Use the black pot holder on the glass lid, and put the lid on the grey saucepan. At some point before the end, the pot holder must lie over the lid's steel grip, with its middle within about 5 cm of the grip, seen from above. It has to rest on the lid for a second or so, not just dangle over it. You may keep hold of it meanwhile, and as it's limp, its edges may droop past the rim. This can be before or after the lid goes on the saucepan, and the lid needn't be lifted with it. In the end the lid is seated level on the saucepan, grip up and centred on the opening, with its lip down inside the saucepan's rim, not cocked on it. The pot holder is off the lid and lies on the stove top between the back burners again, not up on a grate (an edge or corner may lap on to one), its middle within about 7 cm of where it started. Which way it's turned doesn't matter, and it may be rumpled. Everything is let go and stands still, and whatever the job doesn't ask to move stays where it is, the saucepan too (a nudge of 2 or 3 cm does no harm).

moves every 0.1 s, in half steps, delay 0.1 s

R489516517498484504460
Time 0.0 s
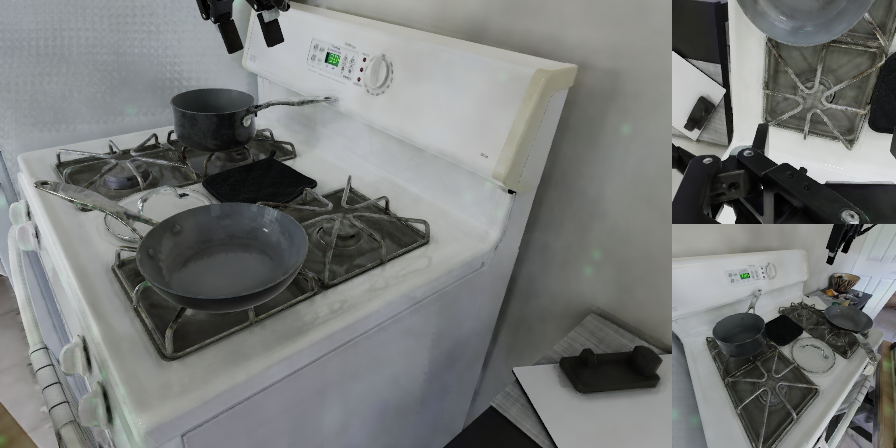C532 R476534397533594496436526572088e387453303

R478530533496468506460
R469546548494454508464
R463554558495448512475
R463558560495446512485
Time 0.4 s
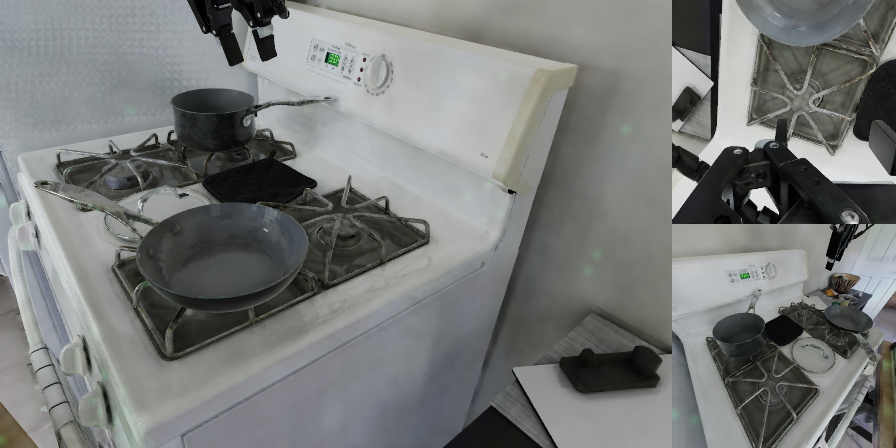C532 R474538401531595497426527561058e388453304

R465558560495444514500
R467558558495444514500
R467558558495444514500
R469558556495444512500
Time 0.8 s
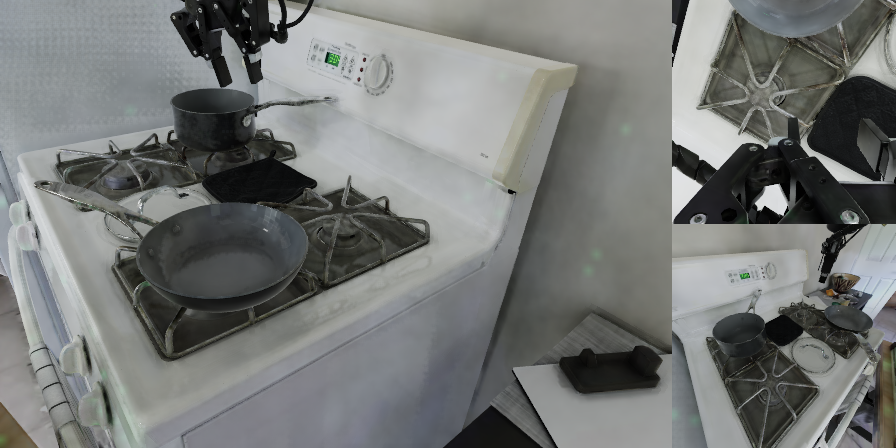C532 R468546408526597500411524538048e393452308

R469560556497444512500
R471560556497444512500
R471562556497444514500
R473564554495444514500
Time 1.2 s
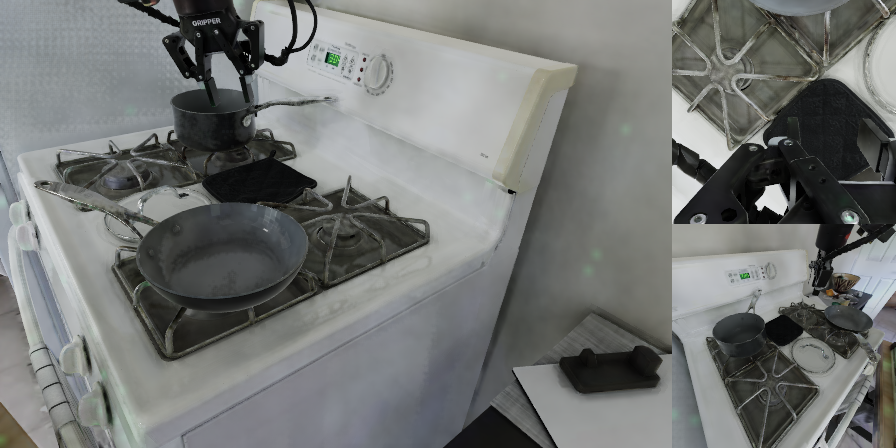C532 R463555415520598503403520511048e397452313

R473564556495444514500
R477564555495444512500
R477564557497444512500
R479564555497446512500
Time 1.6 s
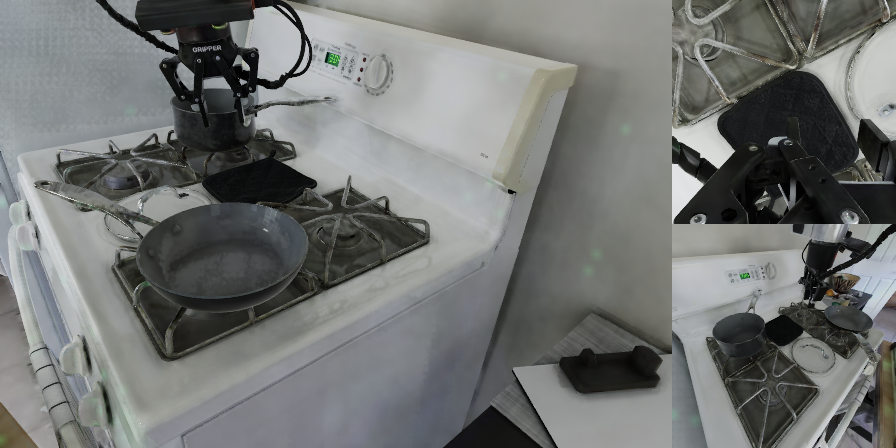C532 R458565421513599503402513484048e402453320

R479566555497446514500
R488546545499460510500
R490544543498464508500
R492538538498466508500
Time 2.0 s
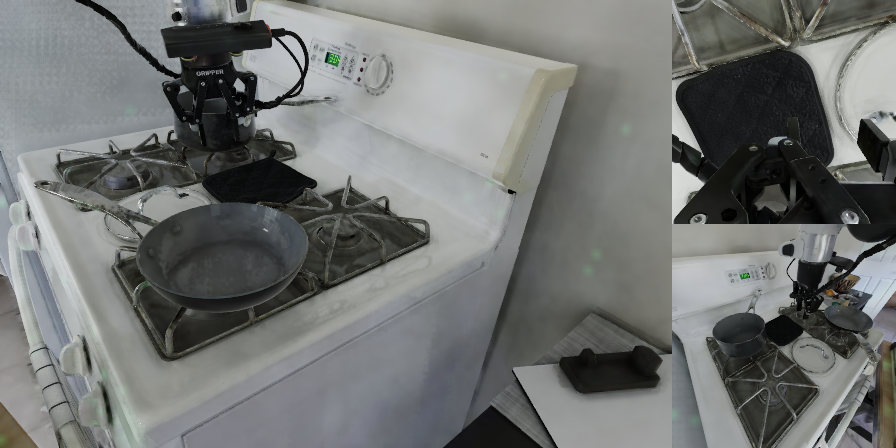C532 R455574425507600501408507460048e406455327

R490536539500466508500
R492526532502476506500
R494524530502478506500
R494520528502480506500
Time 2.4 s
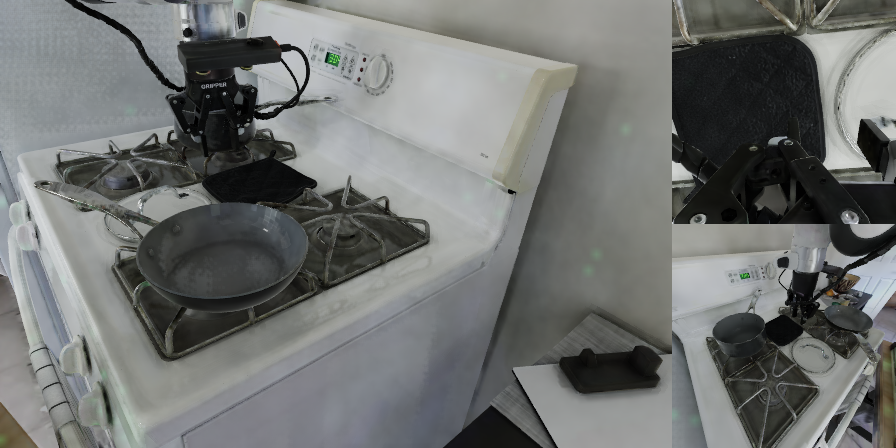C532 R454580428504600500415503447048e409457332

R492518528502482506500
R492518528502484504500
R491518526502484504500
R491518526502484504500
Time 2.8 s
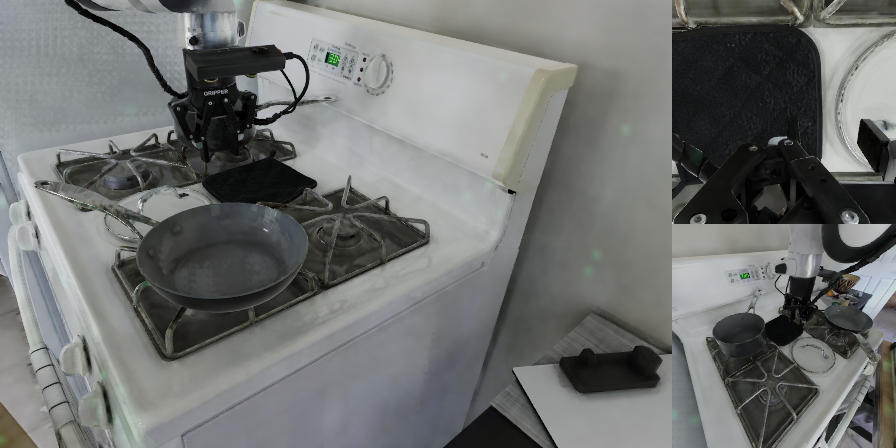C532 R453583429502600499420501441048e411458335

R493518526502484504500
R495512524502488504500
R497506522504492504500
R497502520504496502500
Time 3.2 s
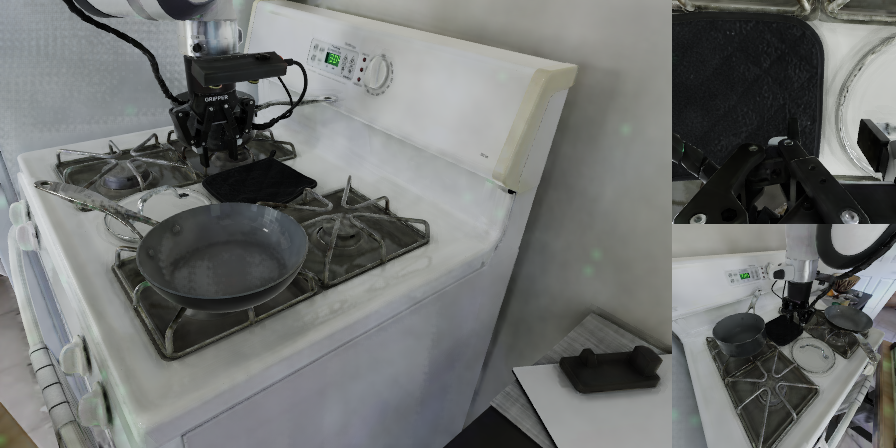C532 R453585430501600498423499436048e412459337

R497498518
R497498516
R497498516
R497498514
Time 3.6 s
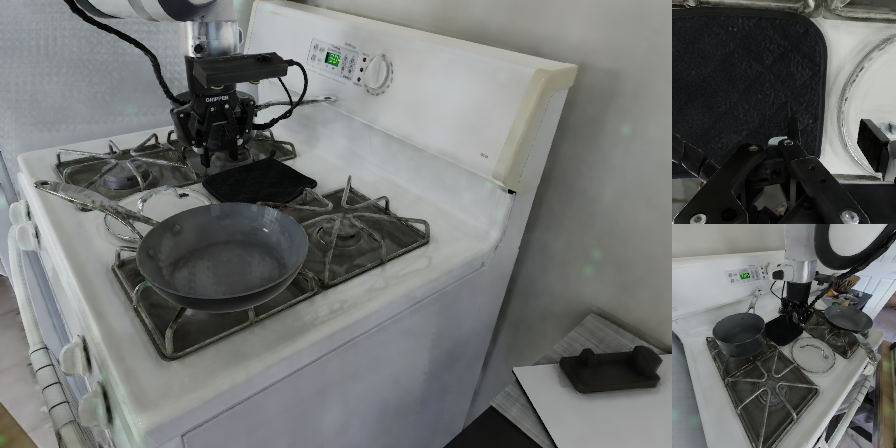C532 R453585431501600498424500435048e412459337

R499500510
R498500506
hold
hold
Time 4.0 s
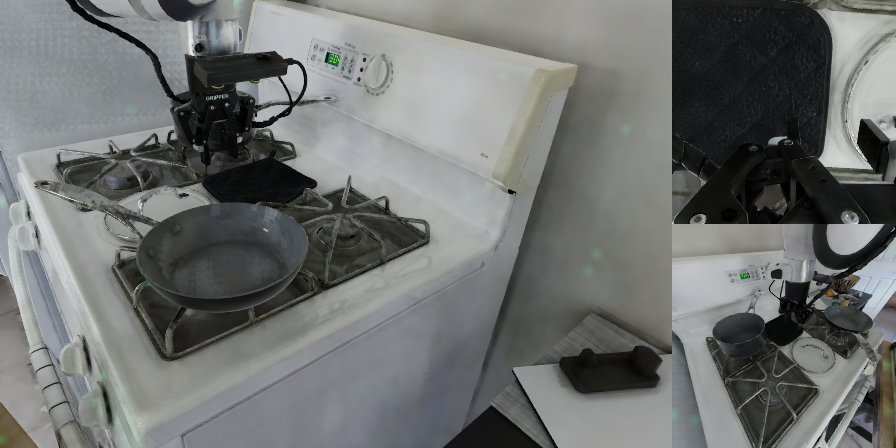C532 R452585433500600500424500435048e412460338

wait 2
R502506498
R502512498
R502514498
R502518496
R502520496
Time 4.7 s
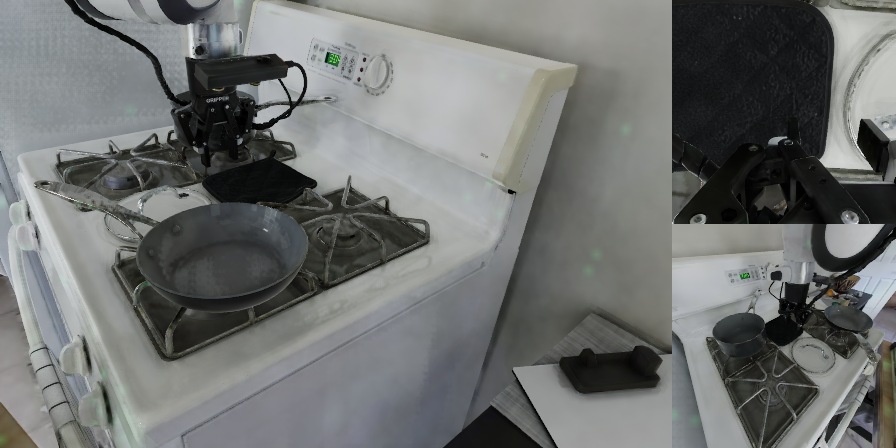C532 R452587433500600500424500435048e413460339

R502518496
R502518494
R504520494
R504518494
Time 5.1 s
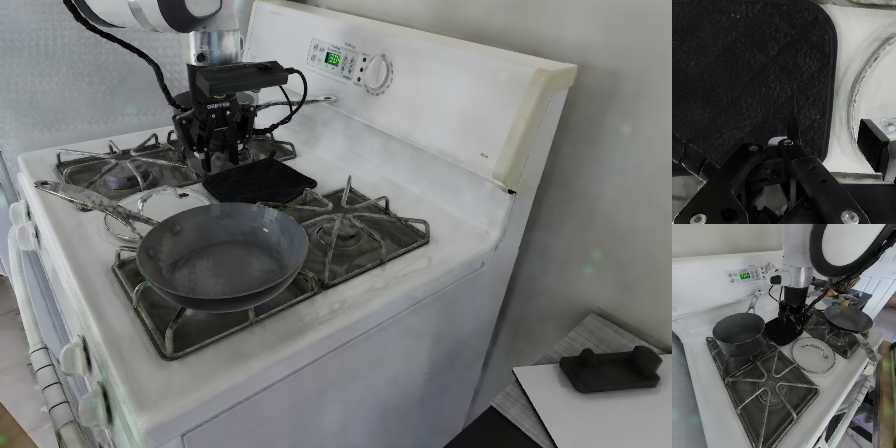C532 R452589433500600500424500435048e414461340

R504518492
R504520492
R504518492
R503518490
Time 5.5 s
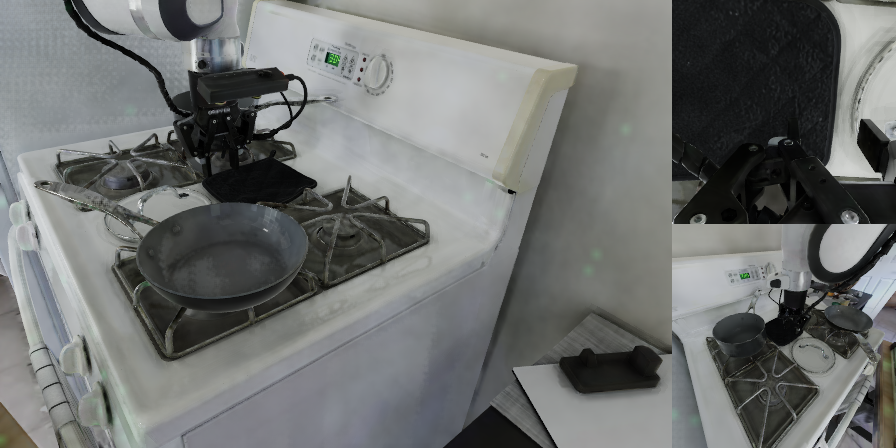C532 R452592434499600500424500435048e414462341

R505520490
R505518490
R505518488
R505520488
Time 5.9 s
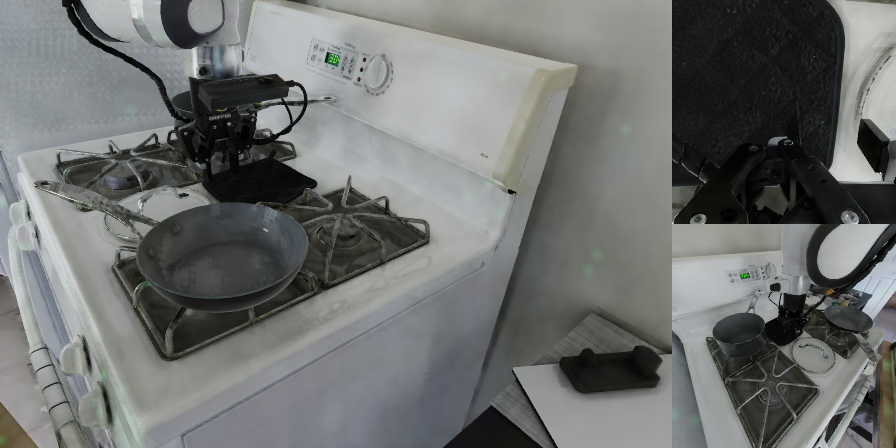C532 R452594434499600500424499435048e415462343

R505518488
R505518488
R507520488
R507518488
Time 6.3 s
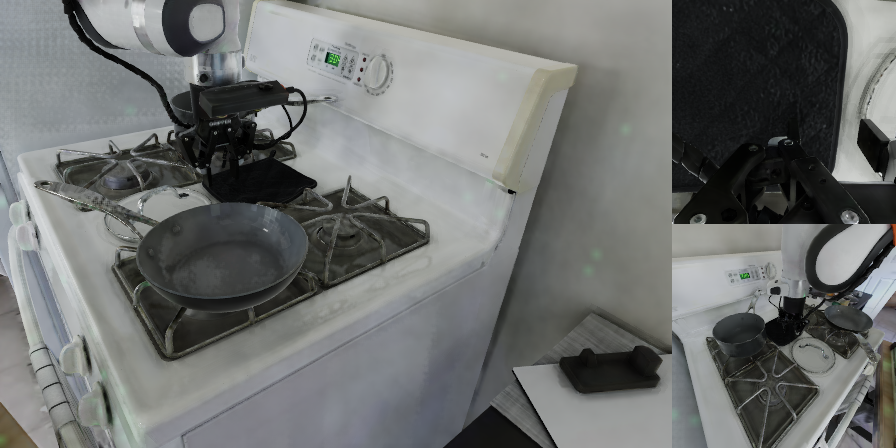C532 R452596434499600500424499435048e416463344

R507518488
R507520486
R507518486
R507518486
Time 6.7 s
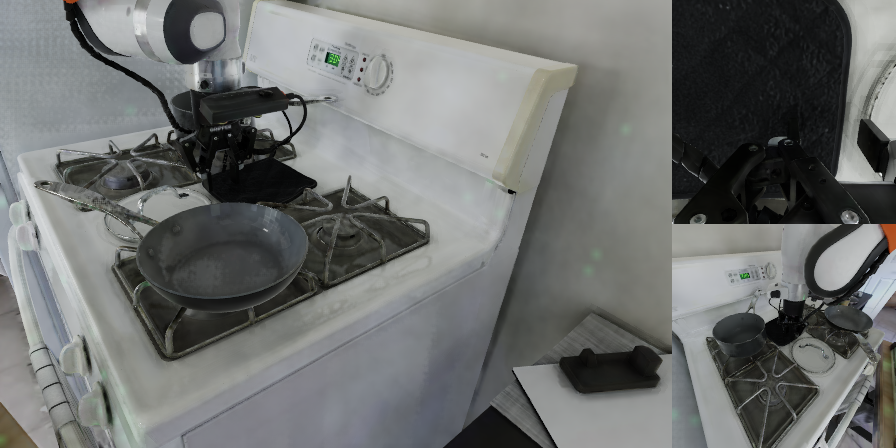C532 R452599434499600500424499435048e417464345

R509520487
R509518487
R509518487
R509520485
